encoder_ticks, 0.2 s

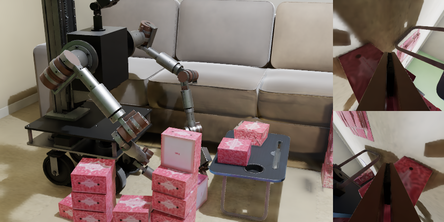R joints -46 81 -20 -63 -18 50 -133, 470 -162 99, 72 30 -62, -68 14 -72, 0. L joints 23 94 79 -49 38 32 64, 515 41 106, 56 -56 -62, 67 -14 73, 0. Camera 944 -1739 1142, -32 88 -34, 94 34 0
1520,2969,1825,1326,1847,2618,533,0,2307,3113,2944,1490,2482,2414,2779,0

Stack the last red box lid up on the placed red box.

1514,2971,1825,1336,1831,2612,542,0,2314,3116,2946,1502,2480,2408,2779,0
